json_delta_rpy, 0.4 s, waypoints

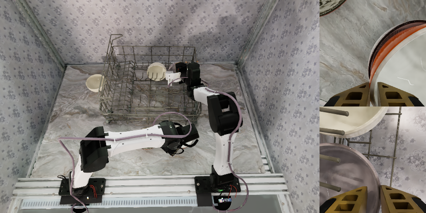R 585 -151 148, 89 36 -27, 25 11 96, 14. L 160 -115 86, 22 -12 -97, 69 -68 25, 6. Camera -119 -48 902, 51 0 -86, -2 -100 -1

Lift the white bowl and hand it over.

{"right": {"position": {"x": -47.1, "y": -13.0, "z": 25.5}, "rotation": {"roll": 2.4, "pitch": 1.9, "yaw": -1.8}}, "left": {"position": {"x": 0.1, "y": -0.3, "z": 0.1}, "grip": 0.00}}
